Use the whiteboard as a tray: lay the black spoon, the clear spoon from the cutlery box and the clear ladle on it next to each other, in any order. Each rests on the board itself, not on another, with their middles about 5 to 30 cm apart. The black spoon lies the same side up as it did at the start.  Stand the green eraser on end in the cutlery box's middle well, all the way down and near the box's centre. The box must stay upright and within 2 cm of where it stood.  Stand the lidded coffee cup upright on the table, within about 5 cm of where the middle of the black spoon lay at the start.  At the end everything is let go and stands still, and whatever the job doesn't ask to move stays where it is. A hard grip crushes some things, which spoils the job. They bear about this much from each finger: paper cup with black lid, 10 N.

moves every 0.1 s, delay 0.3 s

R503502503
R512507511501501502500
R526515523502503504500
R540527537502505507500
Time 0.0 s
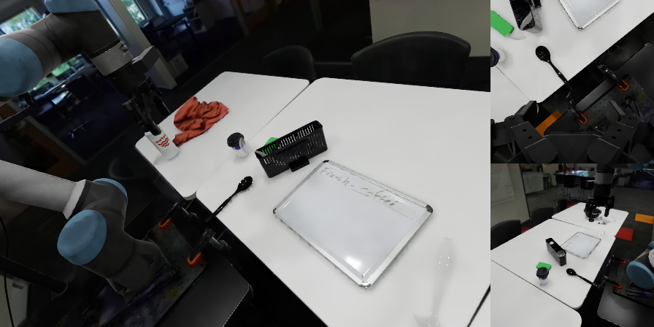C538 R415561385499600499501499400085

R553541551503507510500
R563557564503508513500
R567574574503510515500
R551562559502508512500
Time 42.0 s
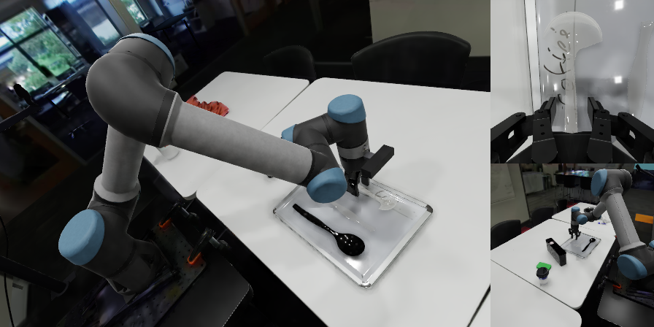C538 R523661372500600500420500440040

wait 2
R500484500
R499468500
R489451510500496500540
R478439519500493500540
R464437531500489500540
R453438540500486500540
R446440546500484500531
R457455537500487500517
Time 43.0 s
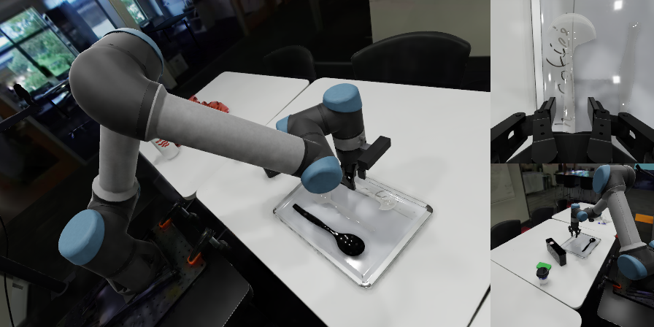C538 R519648376499600500423499436061

R455456538500487499505
R454456540500486499505
R449453544500485499500
R451455542500486499500
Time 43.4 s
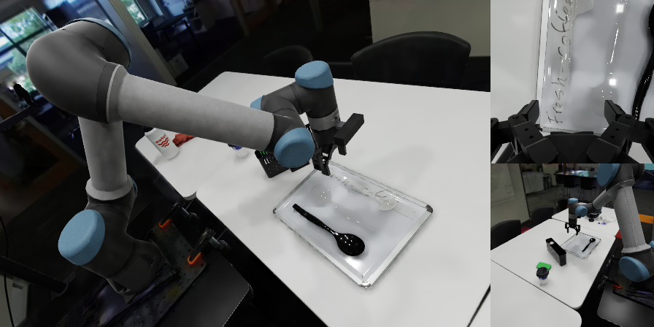C538 R507636386499600500431499428084

R455458538500487500500
R467469527500490500500
R478479518500494500500
R488487510500496500500
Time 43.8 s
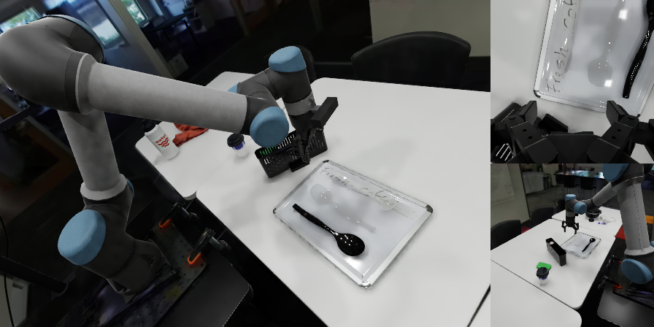C538 R496626395500600500439499420085

R494493505
R497495503
R498496502
R499497501
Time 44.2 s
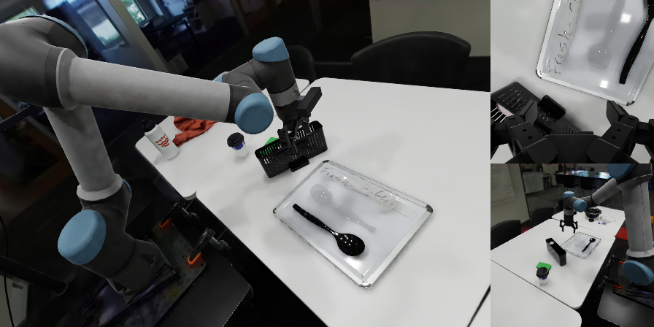C538 R492623398499600500443499418085

R499498501
hold
hold
hold
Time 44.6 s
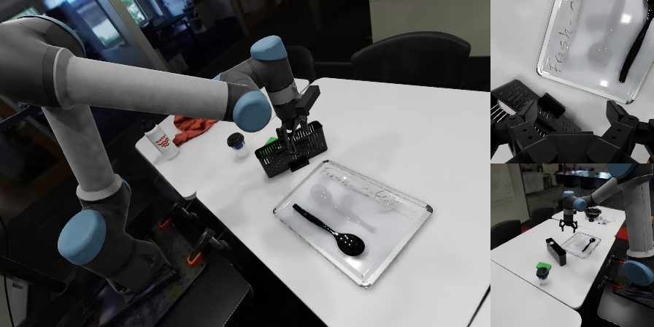C538 R492622399499600500443499418085

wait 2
R497502507
R484506528500498500500
R464511559500495500500
R438518592500491500500
R444517581500492500500
R421522600500489500500
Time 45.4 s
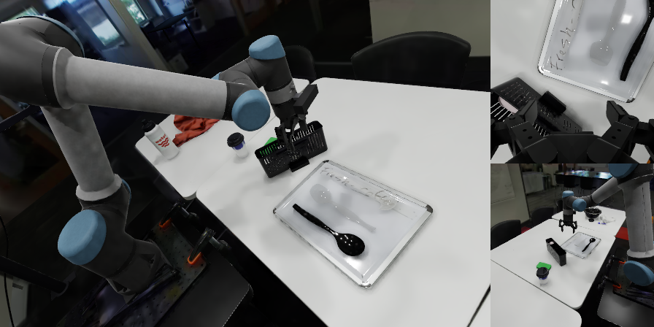C538 R490622403500600500444500417085

R397525613500487500500
R412522592500490500500
R389525600500488500500
R415519571500491500500
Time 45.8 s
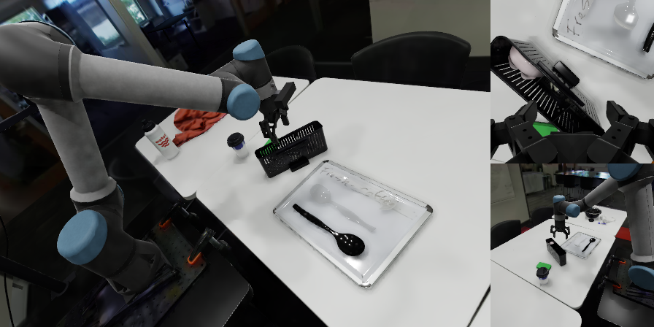C538 R474626426500600500451500413085

R393522577500489501500
R418517556500492501500
R399520561500490501500
R389521558500490500500
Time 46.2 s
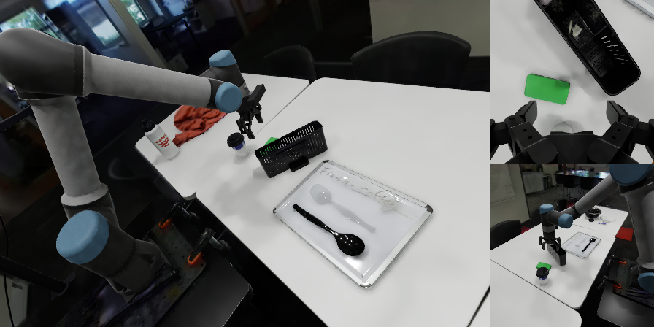C538 R450631448500600500459500409085

R409518545500492500500
R411517539500492500500
R430514528500494500500
R451510518499496500500
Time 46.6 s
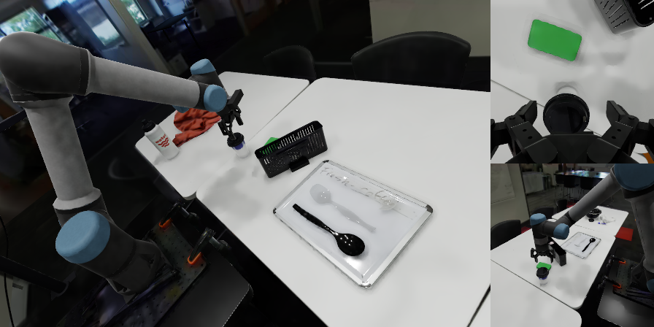C538 R424635464500600500468500405085

R469507511
R484505505
R492504502
R496503501
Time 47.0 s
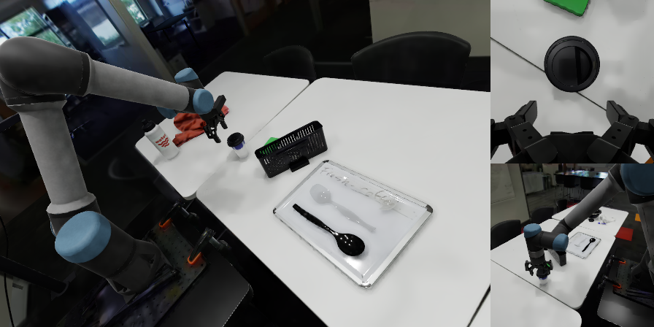C538 R410637469500600500472500404085

R498503500
R499502500
hold
hold
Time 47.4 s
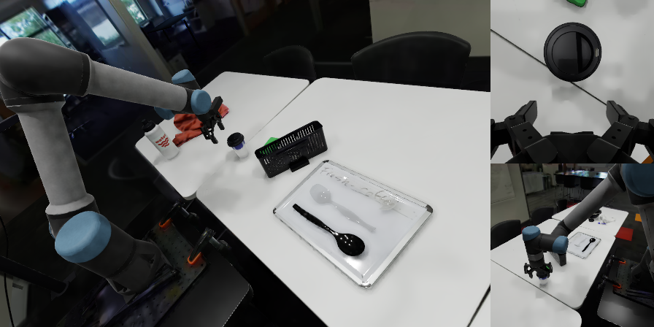C538 R409638470500600500472500404085

hold
hold
hold
R505504499
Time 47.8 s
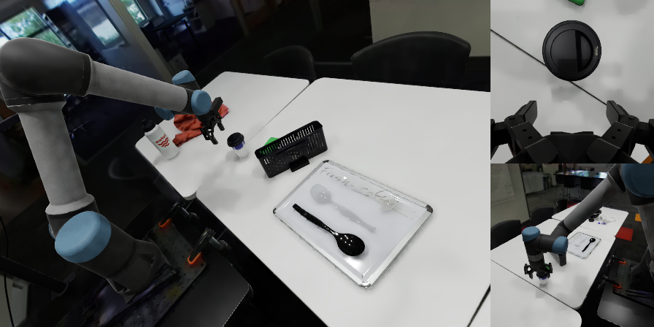C538 R409638470500600499472499404085

R509508497
R513512496
R516514495
R515514495
R515515495
R515515494
R516516494
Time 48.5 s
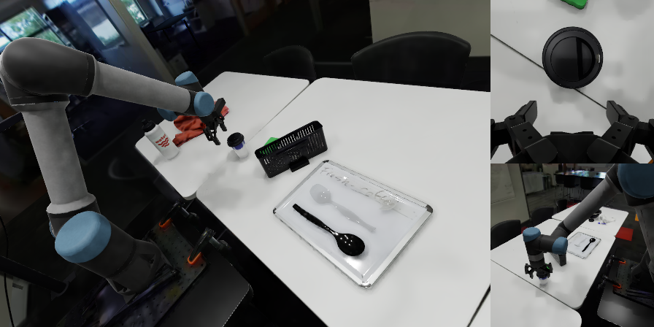C538 R412642469500600499472500404085

R515515495
R515516494
R515517495
R516517495
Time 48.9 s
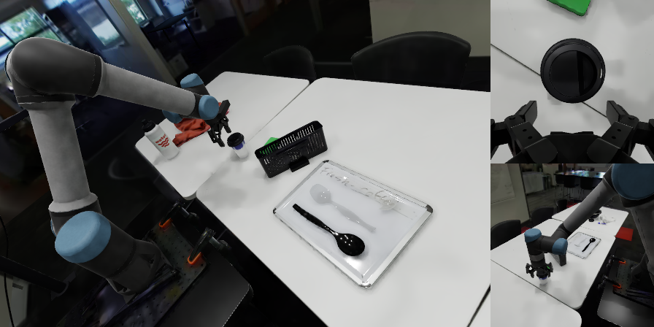C538 R416645468500600499472500404085

R515515495
R515515495
R515514496
R514514496
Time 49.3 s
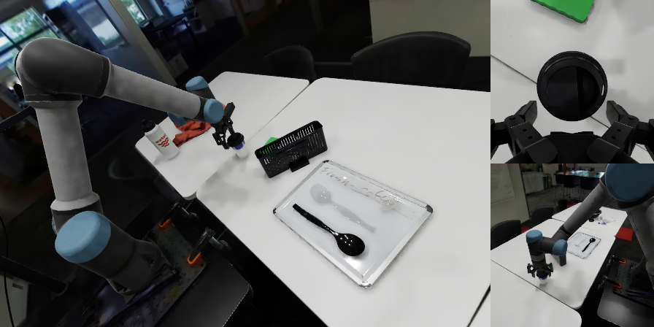C538 R419649467500600499472499404085

R511511497
R510510497
R510509498
R508507498
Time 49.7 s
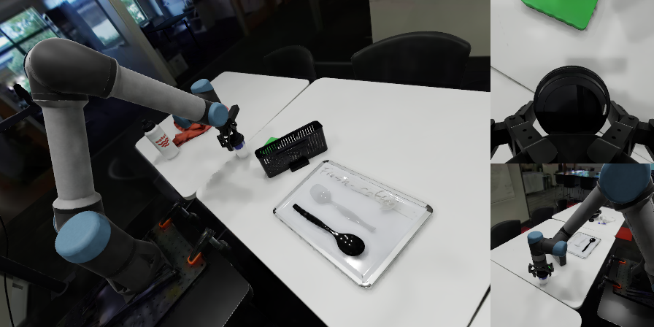C538 R422652465500600499472499404085

R506505499
R504503499
R503501500501500500490
R502500500501500500490
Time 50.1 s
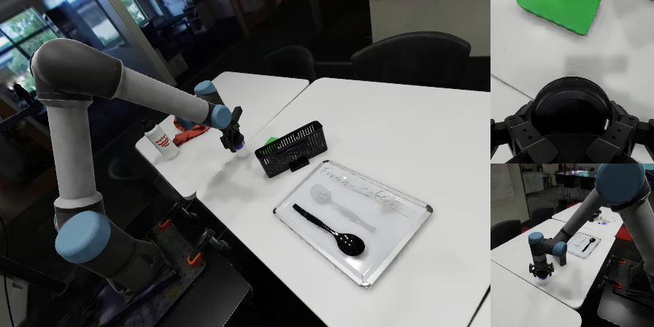C538 R424654465500600499472499404085

R501500500501500500490
hold
hold
hold
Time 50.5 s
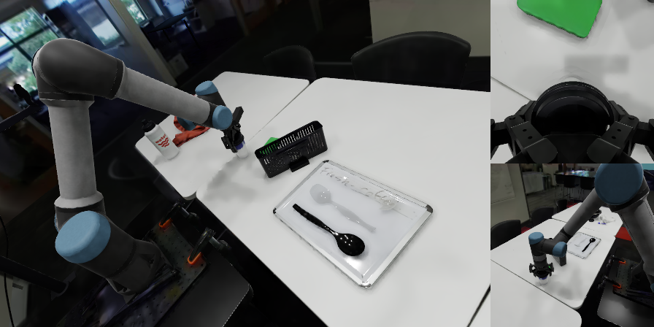C538 R425654465500600500472500404076

hold
hold
hold
hold
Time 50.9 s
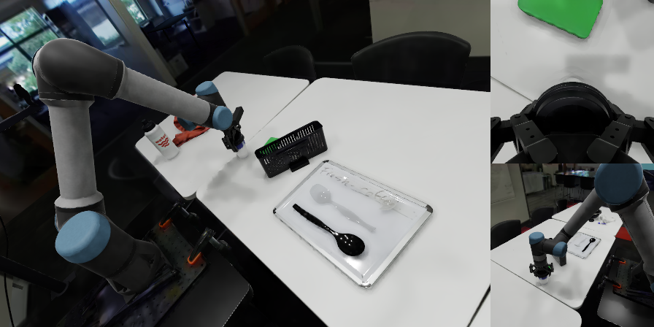C538 R424654465500600500472500404075

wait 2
R500492500
R500484500
R500477500
R501472500
R501477501
R501483501
R502489502
R502493502
